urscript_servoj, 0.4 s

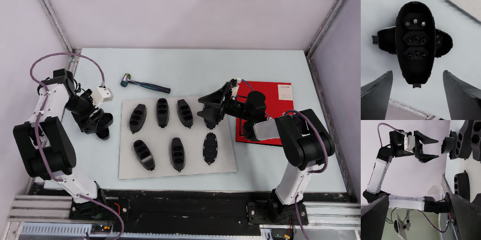R joints 18 106 40 65 -51 89, 334 -43 171, 37 93 -1, 0 -1 -100, 87. L joints 16 97 72 -60 20 72, 307 371 96, 20 -32 -93, -83 -56 2, 68. Camera -160 21 945, 49 1 -87, 2 -100 0
servoj([0.3106, 1.8441, 0.6954, 1.1292, -0.8889, 1.5494]) # right
rq_move(4) # right
servoj([0.2870, 1.6851, 1.2609, -1.0466, 0.3558, 1.2515]) # left
rq_move(59) # left

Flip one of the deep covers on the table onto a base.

rq_move(6) # right
servoj([0.3186, 1.7188, 1.1534, -0.9044, 0.3635, 1.2923]) # left
rq_move(60) # left
